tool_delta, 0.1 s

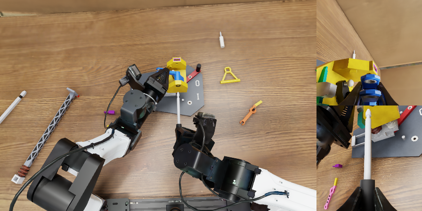R 35 735 176, -36 61 71, 86 52 -1, 15. L -8 734 358, 46 17 87, 34 -94 1, 16. Camera 900, -3 94 33, 100 4 0

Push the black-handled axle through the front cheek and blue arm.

R500502509500498498485 L500500500500500500484
